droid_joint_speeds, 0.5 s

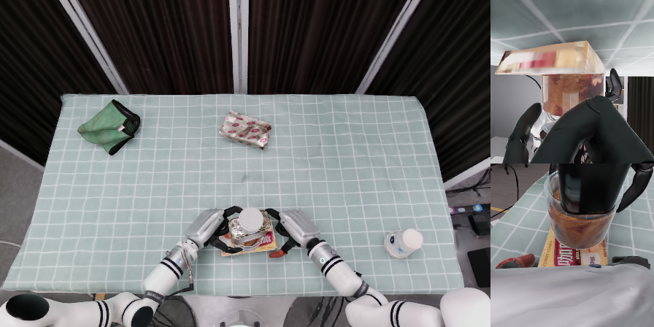R joints 36 -105 4 -68 -75 46 13, 359 -67 14, -23 82 -53, 96 28 1, 97, tips -19 76 136, -25 158 143, -26 82 86, -46 82 82, -62 81 71. L joints -38 -111 -7 -72 73 50 -18, 355 9 61, -15 -93 -33, 99 -16 -1, 77, tips 10 84 133, 23 147 147, 27 81 88, 40 86 67, 56 85 55. Camera 195 -2 911, 39 1 -92, 2 -100 0

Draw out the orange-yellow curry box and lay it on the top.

[0.01, 0.01, 0.00, -0.01, 0.01, -0.01, -0.01, 0.65, 0.002, 0.018, -0.012, -0.002, -0.017, 0.002, 0.000, 0.000, 0.000, 0.000, 0.000, 0.000, 0.000, 0.000, 0.000, 0.01, 0.05, -0.01, -0.08, -0.01, 0.01, 0.01, 0.66, 0.000, 0.000, 0.000, 0.000, 0.000, 0.000, 0.000, 0.000, 0.000, 0.000, 0.000, 0.000, 0.000, 0.000, 0.000]
